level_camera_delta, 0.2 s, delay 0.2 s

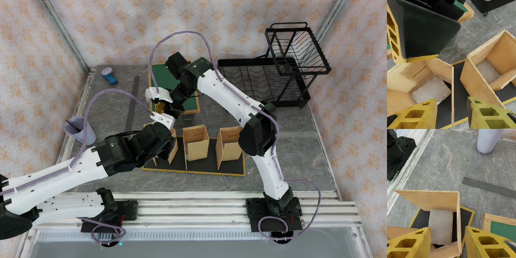R -120 636 416, -67 69 -29, -35 6 94, 34. L -91 639 332, 29 69 66, 91 0 -41, 30. Camera 854, 0 87 49, 100 0 0

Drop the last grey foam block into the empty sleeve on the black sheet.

R484532507505502501495 L503532505497502502501
